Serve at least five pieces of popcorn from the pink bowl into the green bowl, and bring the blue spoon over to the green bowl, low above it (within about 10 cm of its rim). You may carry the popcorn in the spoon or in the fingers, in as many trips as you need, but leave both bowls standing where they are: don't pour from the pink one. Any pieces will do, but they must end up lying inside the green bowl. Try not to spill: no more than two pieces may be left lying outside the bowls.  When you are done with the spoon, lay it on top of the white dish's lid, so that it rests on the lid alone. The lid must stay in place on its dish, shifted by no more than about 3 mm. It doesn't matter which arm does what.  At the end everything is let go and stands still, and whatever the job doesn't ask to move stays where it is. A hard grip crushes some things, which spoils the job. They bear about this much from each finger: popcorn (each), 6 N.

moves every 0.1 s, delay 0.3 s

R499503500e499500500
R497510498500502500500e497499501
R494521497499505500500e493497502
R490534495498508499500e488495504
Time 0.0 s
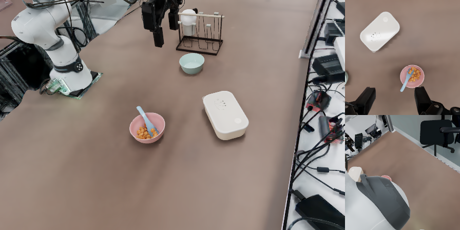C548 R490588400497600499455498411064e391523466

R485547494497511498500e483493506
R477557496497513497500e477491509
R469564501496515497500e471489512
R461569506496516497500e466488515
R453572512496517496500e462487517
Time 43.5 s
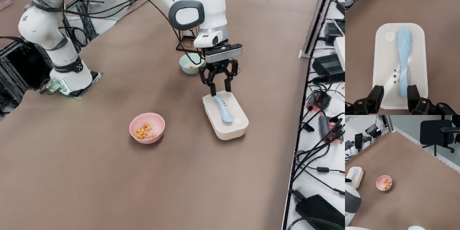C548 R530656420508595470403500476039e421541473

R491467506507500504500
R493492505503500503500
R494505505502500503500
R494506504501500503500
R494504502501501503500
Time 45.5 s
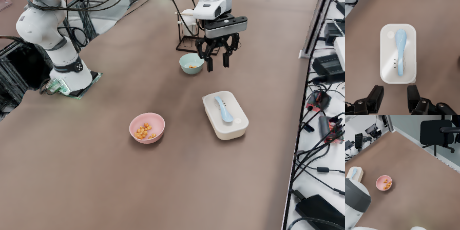C548 R527635423503599485403499476039e415535470

hold
hold
hold
hold
hold
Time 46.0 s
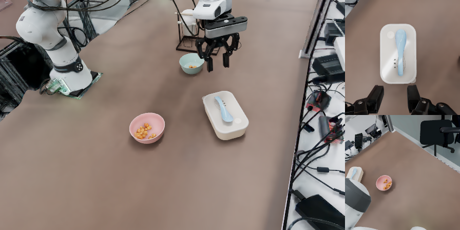C548 R527635423503599485403499476039e415535470

done
